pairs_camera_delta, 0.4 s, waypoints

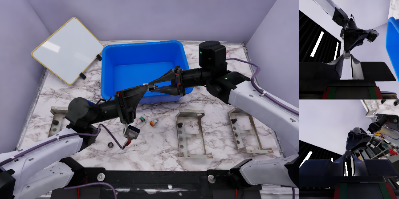R 16 -41 497, -98 15 14, 18 95 25, 20. L -16 -29 496, 97 -24 -7, 5 -11 99, 23. Camera 715, 1 -47 -89

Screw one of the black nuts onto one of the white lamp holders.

R: position x=+1 y=+2 z=-9 rotation rx=-1.7 ry=-0.3 rz=-0.4 grip=-20 | L: position x=+0 y=+3 z=-9 rotation rx=+4.6 ry=+0.5 rz=+0.8 grip=-23
